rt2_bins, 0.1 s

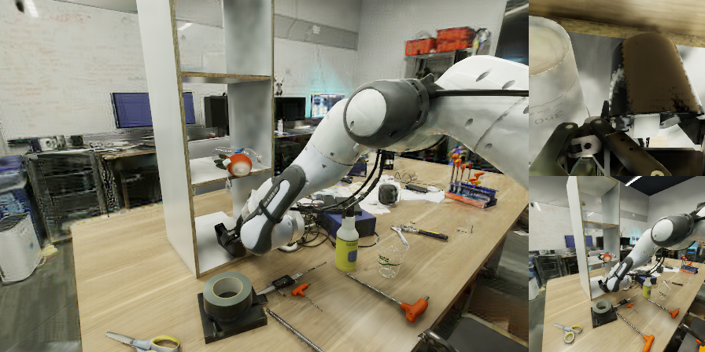R 805 58 68, 64 12 -76, -18 98 0, 60. Camera 78 430 551, 78 -55 -29, -57 -82 -1

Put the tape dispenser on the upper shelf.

0 111 129 139 126 131 129 192
